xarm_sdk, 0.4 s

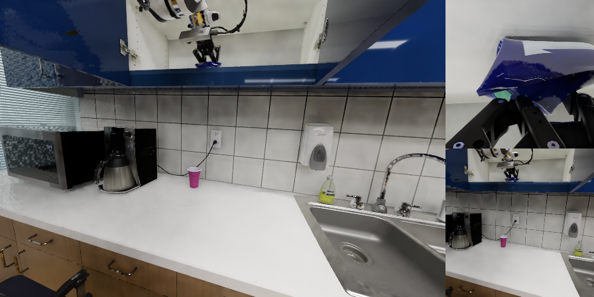R 747 -50 692, 71 -5 -70, 7 100 0, 39. Camera 17 -328 409, 95 25 -16, 26 -96 6
arm.set_servo_cartesian([747.3, -49.7, 692.4, -179.9, 45.2, 175.9])
arm.set_gripper_position(378)

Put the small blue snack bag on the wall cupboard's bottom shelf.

arm.set_servo_cartesian([705.8, -52.3, 734.5, -180.1, 45.8, 176.0])
arm.set_gripper_position(847)
